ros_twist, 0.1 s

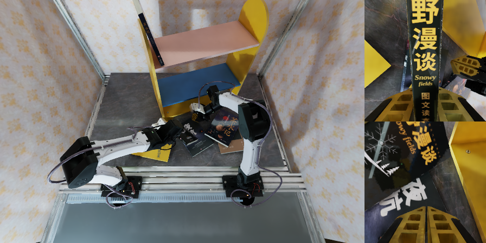R 345 -71 59, -14 72 -67, 98 17 -2, 0. L 244 28 104, 57 -32 -76, 54 -55 63, 13. Camera -112 1 854, 48 0 -87, -1 -100 0

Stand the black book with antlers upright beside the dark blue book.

right_twist: {linear: {x: 0.009, y: 0.000, z: 0.010}, angular: {x: 0.04, y: -0.10, z: 0.00}}
right_gripper: {position: 0.000}
left_twist: {linear: {x: 0.000, y: 0.000, z: 0.000}, angular: {x: 0.00, y: 0.00, z: 0.00}}
left_gripper: {position: 0.000}
